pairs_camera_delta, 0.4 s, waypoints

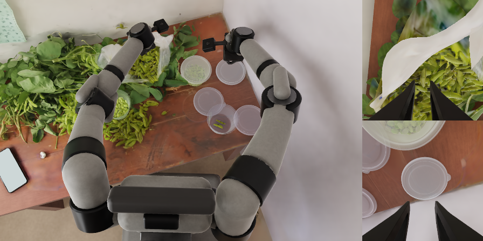R 182 -232 1184, 0 28 96, 3 -96 28, 33. L -138 -278 1232, 7 15 99, 55 82 -16, 20. Camera 1186, 1 -29 -96

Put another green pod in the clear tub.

R: position x=+0 y=+0 z=+0 grip=+1 | L: position x=+4 y=+3 z=+19 rotation rx=-0.2 ry=+0.1 rz=+0.1 grip=+1
